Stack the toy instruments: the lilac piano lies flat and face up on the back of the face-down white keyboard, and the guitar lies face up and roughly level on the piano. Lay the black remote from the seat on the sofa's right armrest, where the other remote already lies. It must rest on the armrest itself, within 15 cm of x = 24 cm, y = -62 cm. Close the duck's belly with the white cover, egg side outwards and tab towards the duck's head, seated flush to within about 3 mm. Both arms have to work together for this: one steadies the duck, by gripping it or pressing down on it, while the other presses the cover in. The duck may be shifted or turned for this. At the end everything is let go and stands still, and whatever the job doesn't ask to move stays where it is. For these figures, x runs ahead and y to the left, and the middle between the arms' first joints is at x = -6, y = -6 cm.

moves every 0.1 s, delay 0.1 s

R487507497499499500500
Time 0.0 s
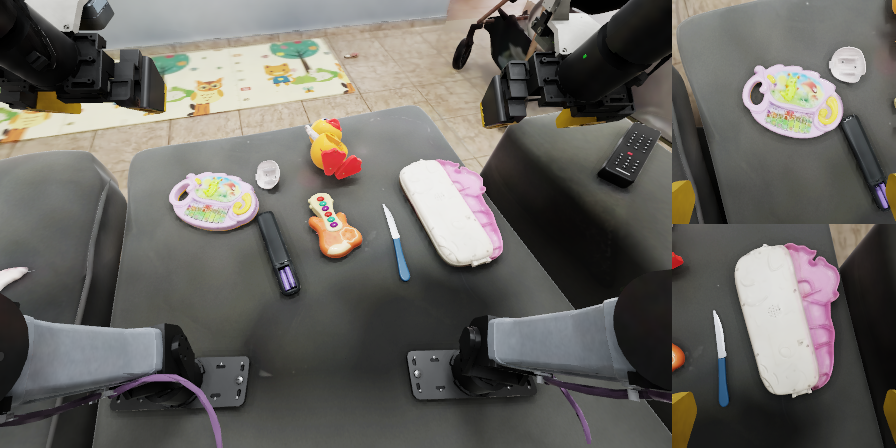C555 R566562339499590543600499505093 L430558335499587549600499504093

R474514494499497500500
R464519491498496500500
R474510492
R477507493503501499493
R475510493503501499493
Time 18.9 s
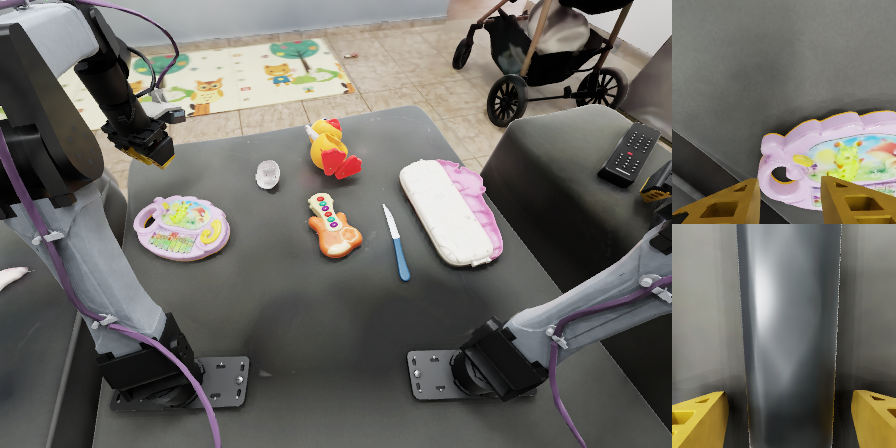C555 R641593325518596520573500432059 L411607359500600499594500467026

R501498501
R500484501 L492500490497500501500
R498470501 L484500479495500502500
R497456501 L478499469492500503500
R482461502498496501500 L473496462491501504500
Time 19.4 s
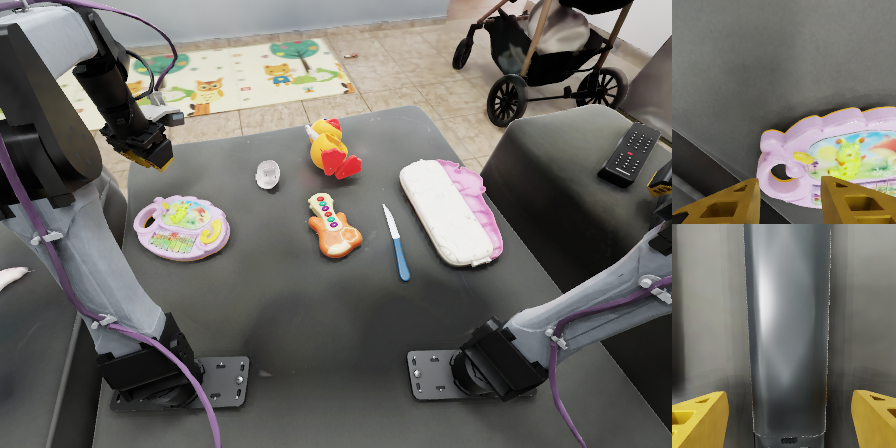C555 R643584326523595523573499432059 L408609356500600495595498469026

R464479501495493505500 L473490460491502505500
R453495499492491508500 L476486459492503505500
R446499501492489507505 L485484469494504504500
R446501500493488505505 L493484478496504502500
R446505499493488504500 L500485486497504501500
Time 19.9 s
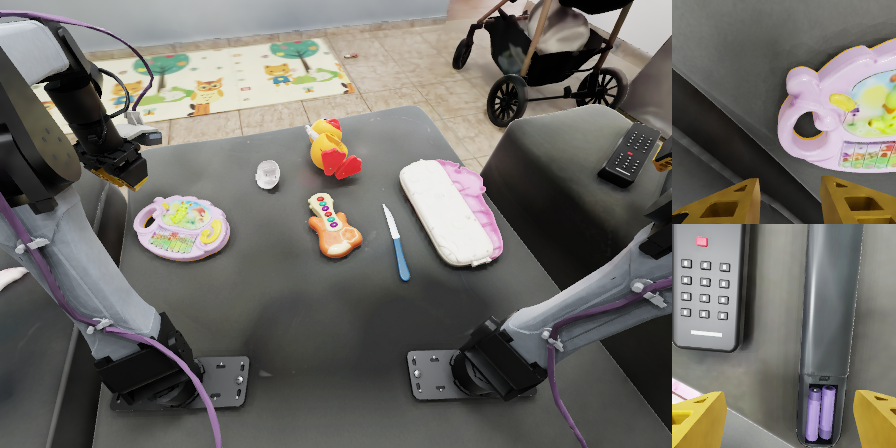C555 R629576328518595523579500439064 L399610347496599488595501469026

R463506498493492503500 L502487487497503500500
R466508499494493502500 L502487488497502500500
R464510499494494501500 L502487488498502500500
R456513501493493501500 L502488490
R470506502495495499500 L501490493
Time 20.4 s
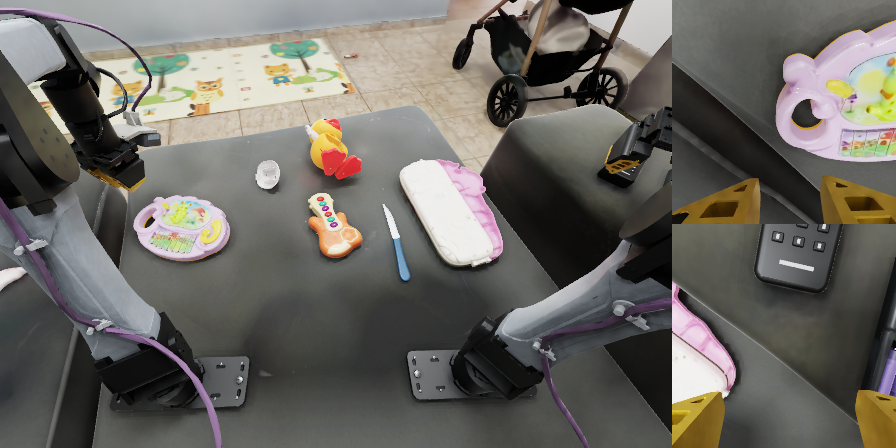C555 R612579329511597521586501449064 L399608345496599487595500467026

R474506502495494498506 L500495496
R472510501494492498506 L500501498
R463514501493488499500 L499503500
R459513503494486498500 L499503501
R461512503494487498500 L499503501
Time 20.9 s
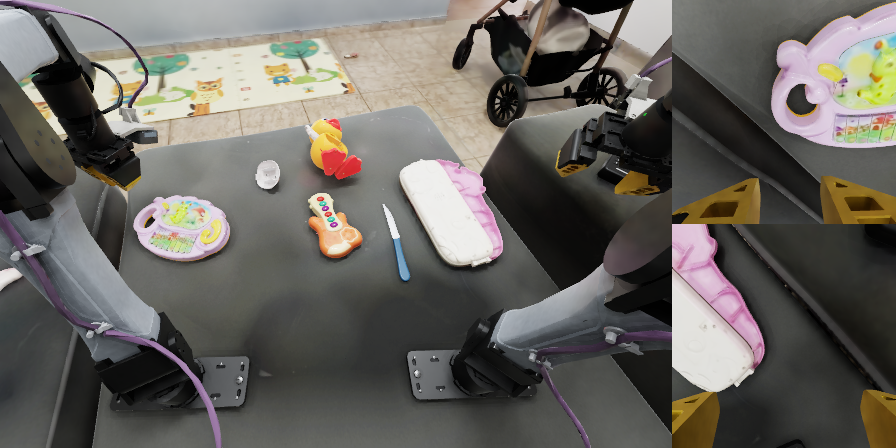C555 R596582330507598519592501462069 L400606343495599487594500467026

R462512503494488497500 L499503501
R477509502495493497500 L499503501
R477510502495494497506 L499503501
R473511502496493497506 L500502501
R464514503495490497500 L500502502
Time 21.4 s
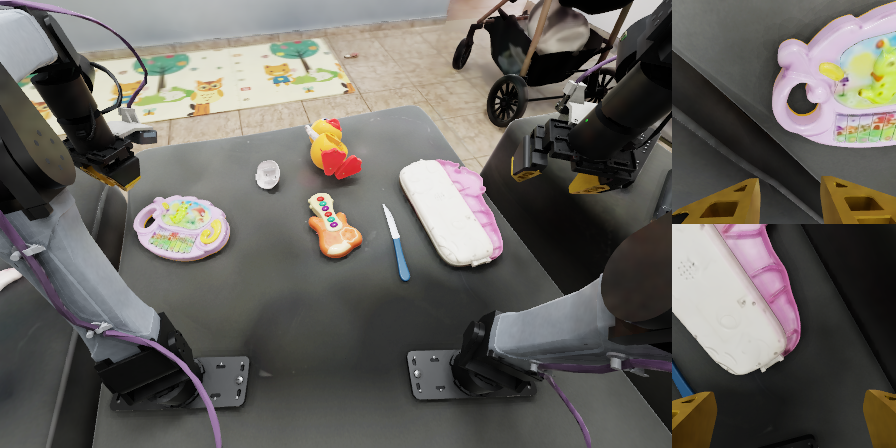C555 R582586331505598517597500475074 L400606343495599486594500467026

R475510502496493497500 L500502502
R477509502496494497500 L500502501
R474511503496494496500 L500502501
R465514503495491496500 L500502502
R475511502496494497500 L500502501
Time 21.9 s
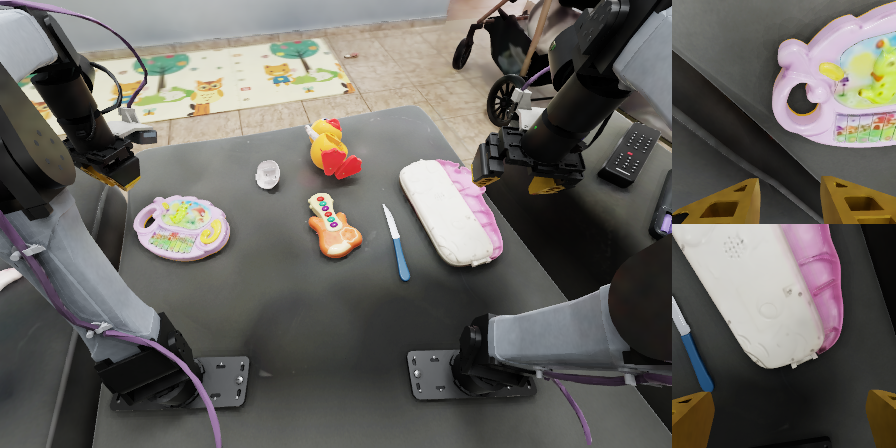C555 R567590333502599514599500489074 L400606343495599486594500467026

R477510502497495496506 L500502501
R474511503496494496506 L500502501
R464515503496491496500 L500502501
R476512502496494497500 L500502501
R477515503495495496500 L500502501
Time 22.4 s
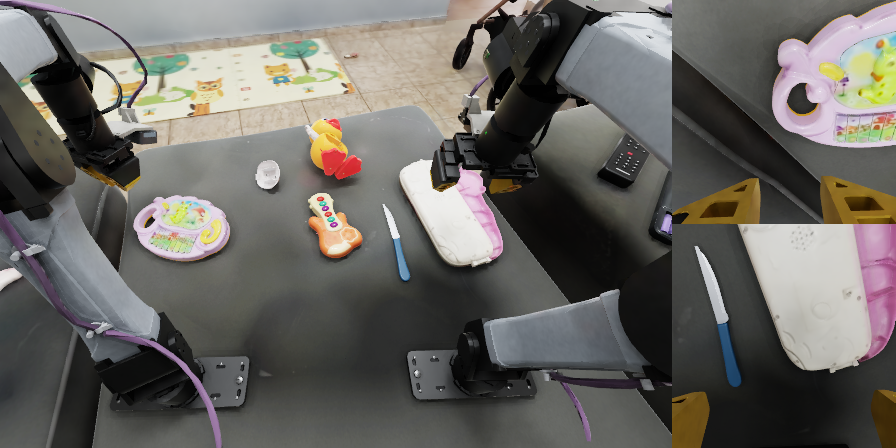C555 R553592333500599514600500501080 L400606343495599486594500467026

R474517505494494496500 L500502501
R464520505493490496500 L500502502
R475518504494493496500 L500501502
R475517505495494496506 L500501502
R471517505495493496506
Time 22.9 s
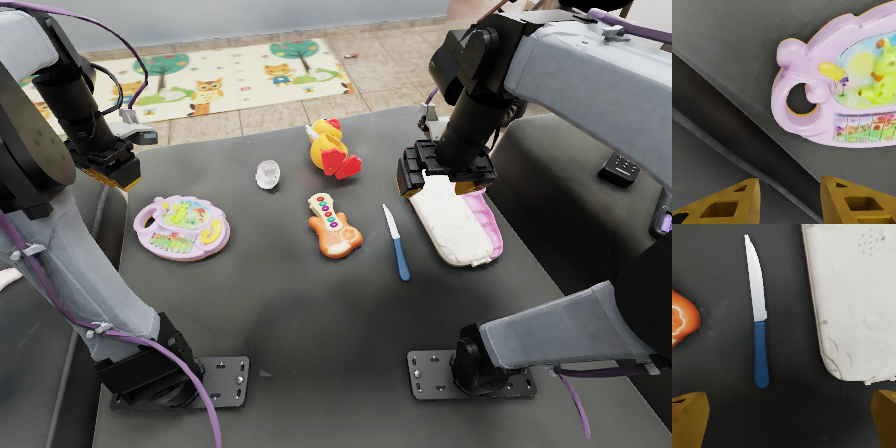C555 R542596334498599511599500510083 L400607343496599486594500467026

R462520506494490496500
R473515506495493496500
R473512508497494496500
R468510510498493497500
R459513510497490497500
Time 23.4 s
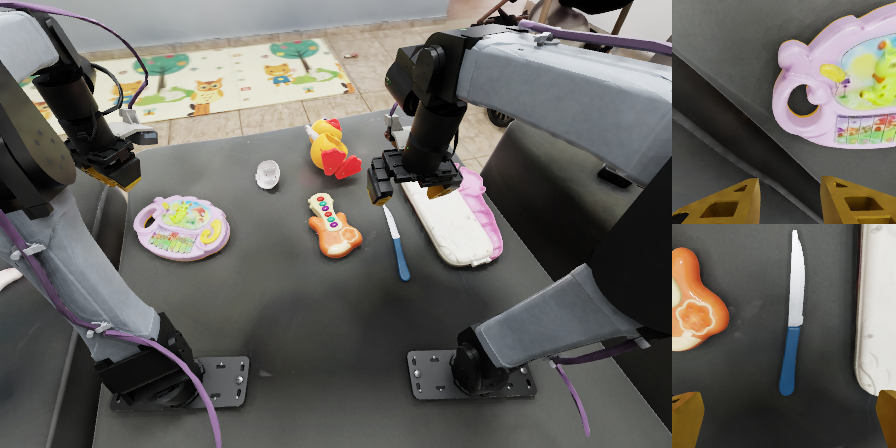C555 R530601335498600506598500521085 L400607343495599486594500467026

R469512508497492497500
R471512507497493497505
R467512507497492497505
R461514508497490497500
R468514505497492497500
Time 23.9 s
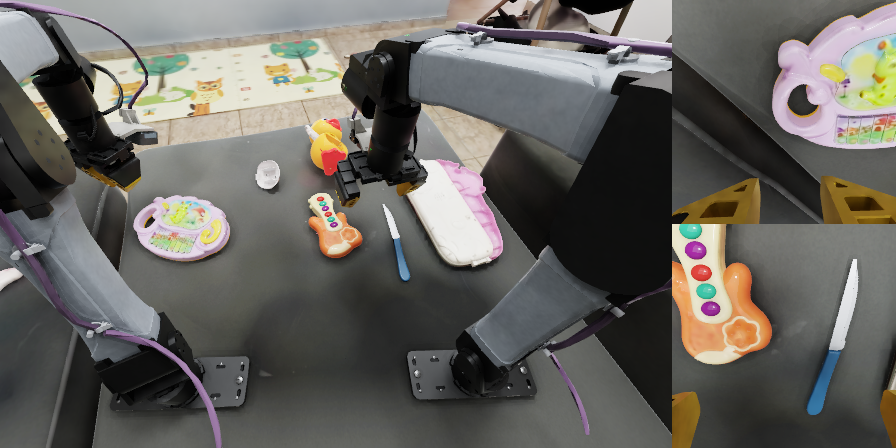C555 R515605337498600505594500533090 L400607343495599486594500467026

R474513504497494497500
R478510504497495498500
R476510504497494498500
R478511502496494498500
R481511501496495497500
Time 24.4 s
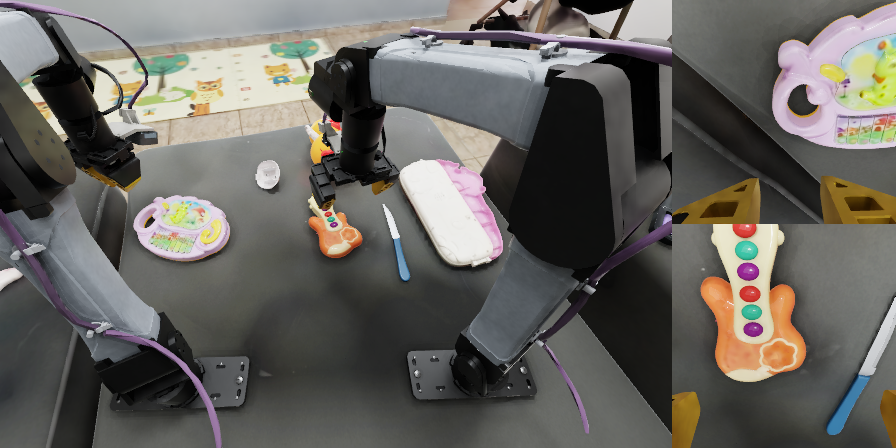C555 R507607339498600504592501539090 L400607343495599486594500467026

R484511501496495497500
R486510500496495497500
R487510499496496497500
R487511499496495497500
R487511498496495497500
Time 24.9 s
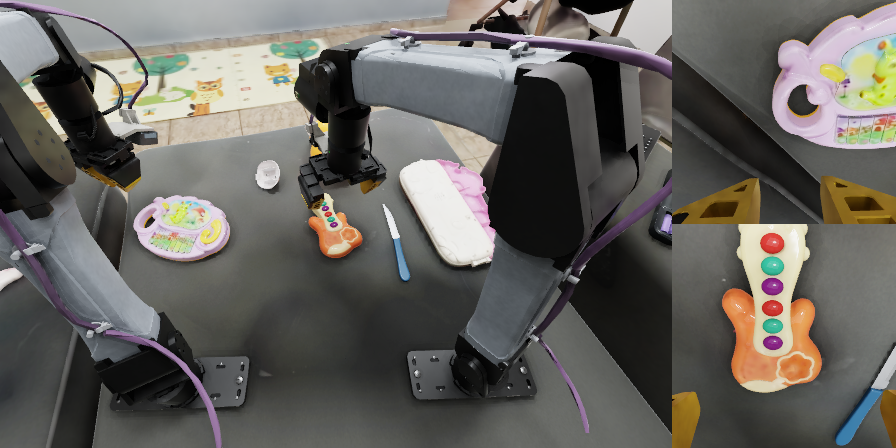C555 R503608340497600504591501542090 L400607343495599486594500467026

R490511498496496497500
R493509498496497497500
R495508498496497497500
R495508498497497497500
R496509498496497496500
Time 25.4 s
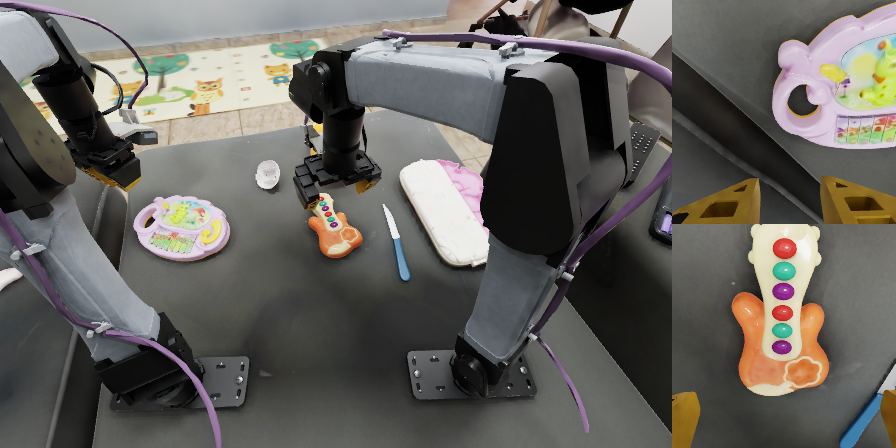C555 R501608340496600504590502543090 L400607343495599486594500467026

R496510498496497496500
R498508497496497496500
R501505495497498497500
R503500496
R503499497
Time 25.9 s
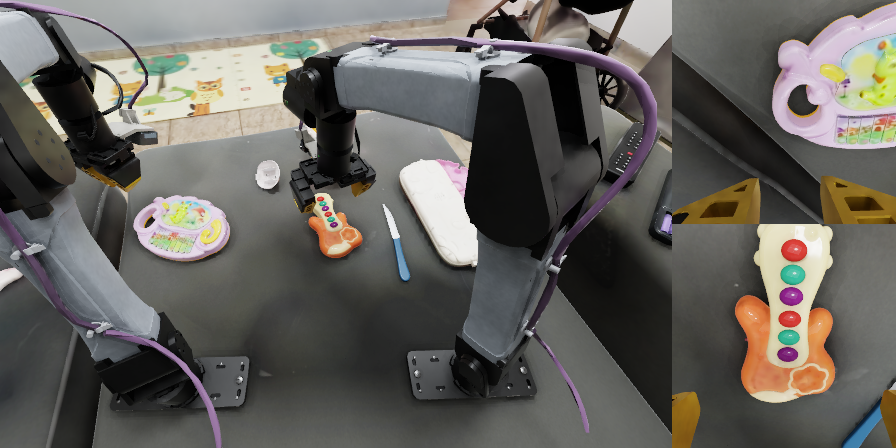C555 R500611340499600501589501545090 L400607343495599486594500467026

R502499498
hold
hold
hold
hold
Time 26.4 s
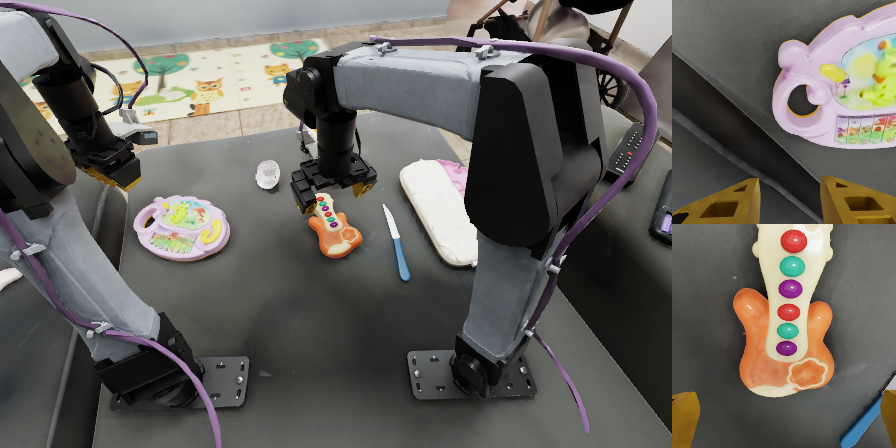C555 R500610339500600500589501545090 L400607343495599486594500467026

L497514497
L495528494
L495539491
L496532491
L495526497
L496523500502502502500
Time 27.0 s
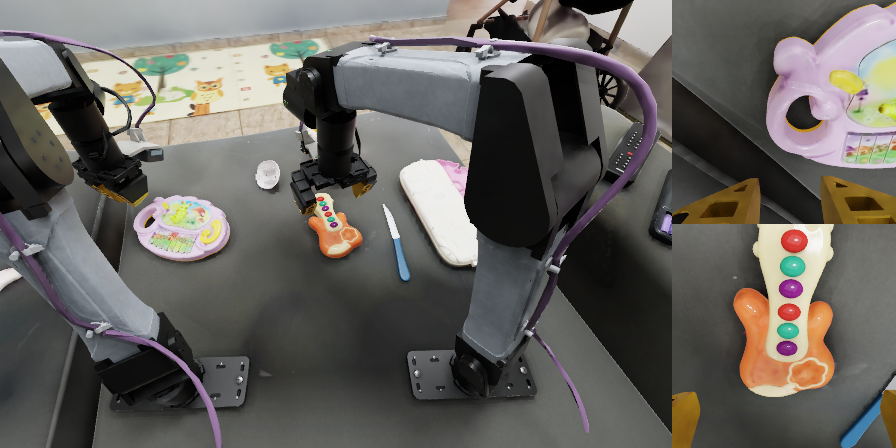C555 R500610339500600500589501545090 L399616342496599486595500468026

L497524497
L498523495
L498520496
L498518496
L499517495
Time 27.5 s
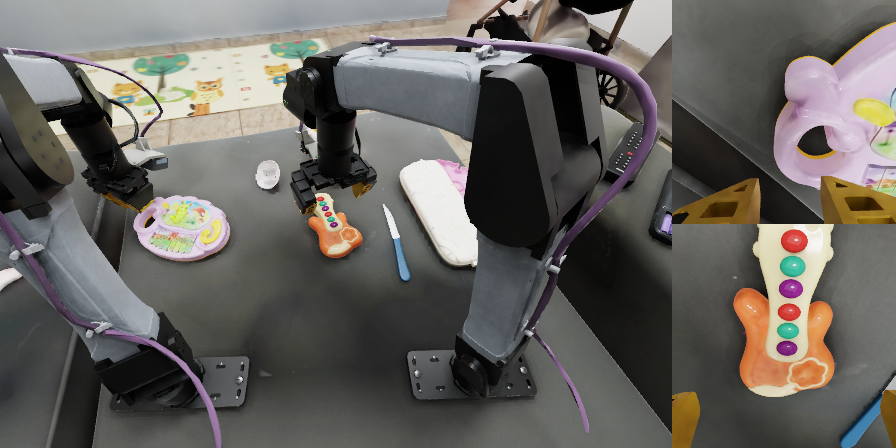C555 R500610339500600500589501545090 L398623342494599488595502468026

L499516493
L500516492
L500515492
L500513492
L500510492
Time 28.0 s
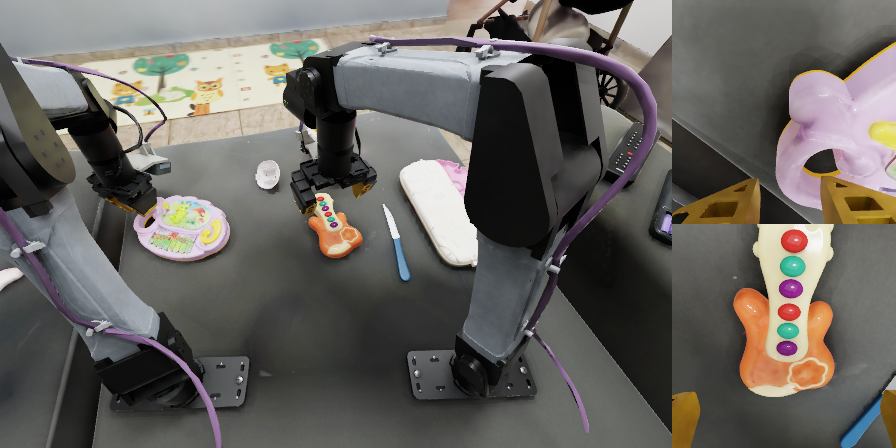C555 R500610339500600500589501545090 L398626343494599488595502468026

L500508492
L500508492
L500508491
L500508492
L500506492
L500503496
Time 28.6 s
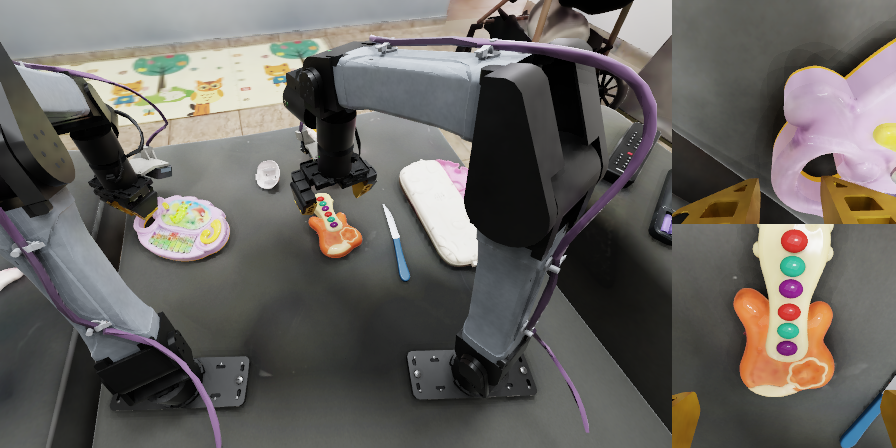C555 R500610339500600500589501545090 L398628341494599487594501467026

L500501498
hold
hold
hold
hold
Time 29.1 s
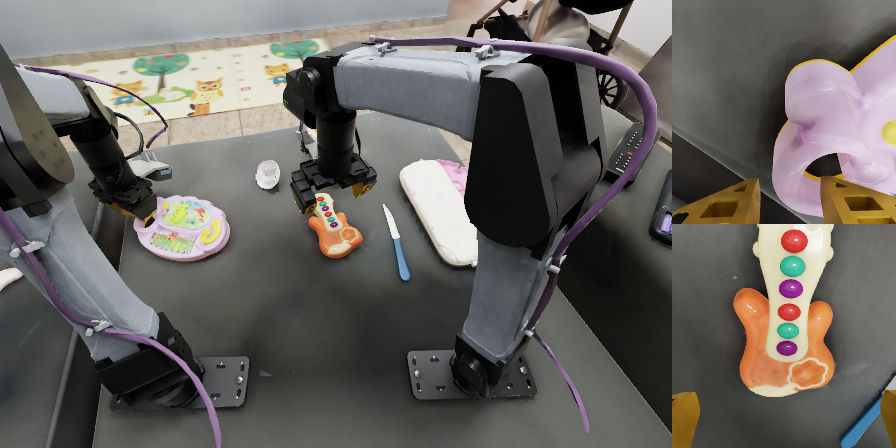C555 R500610339500600500589501545090 L397628341494599487594501466026

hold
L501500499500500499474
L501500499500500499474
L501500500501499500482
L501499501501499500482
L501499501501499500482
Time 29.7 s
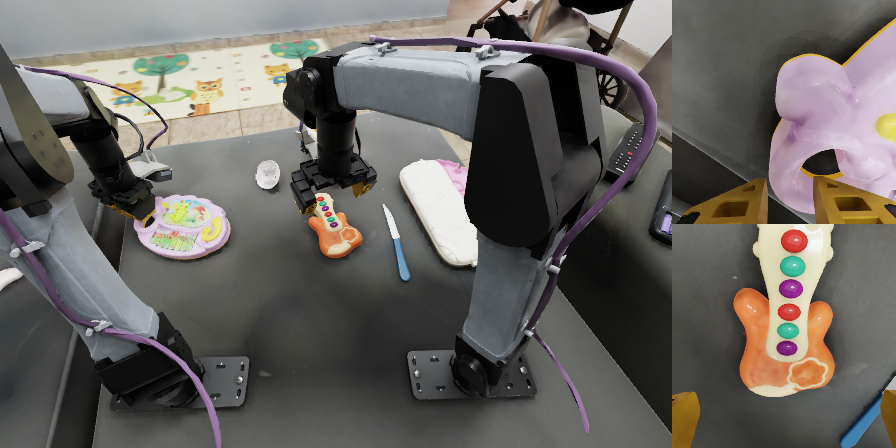C555 R500610339500600500589501545090 L397628340494599486594501466018

R513496496502502501500 L504485500
R526491491504503501500 L506470500
R538487487506504502500 L509456499
R542483488508505502500 L523452498501496499490
R543484492509505502500 L535452497502492500490
R542488492509505501500 L547457496502490500490
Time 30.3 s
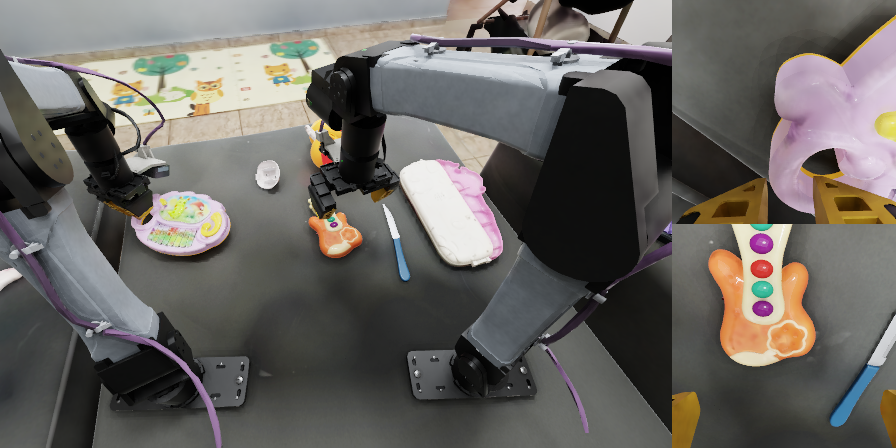C555 R511605333496600505591501541090 L400622340494599485595501469018

R531495496506503500500 L539467496502491499490
R531495496506503500500 L540475491500490497490
R534494495506503499500 L543480487499488497490
R542493490507504499500 L550480486499487497490
R533493494506503499500 L544479490501491497490
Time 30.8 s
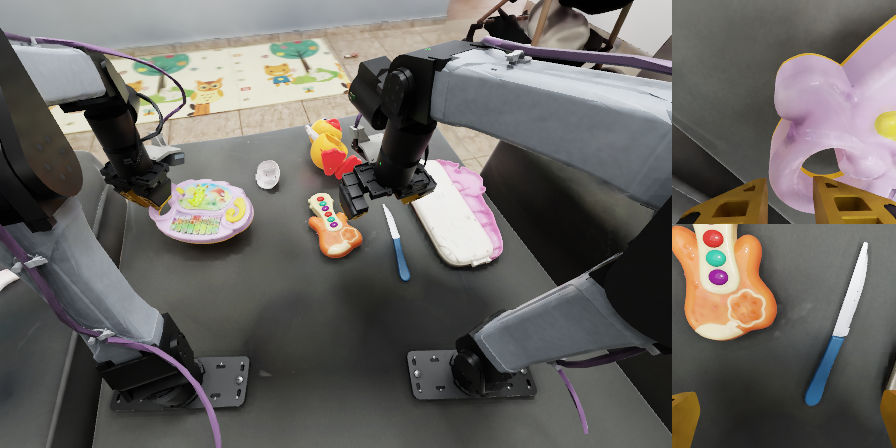C555 R524601329494599512593501536090 L414617340494599485598502479018

R533493493506502499500 L543478491502490497490
R535495491505502499500 L543479489502488497490
R543494486505503499500 L548479488501486497490
R532495489504502499500 L542480489500490497490
R531494488503501499500 L542480490501489497490
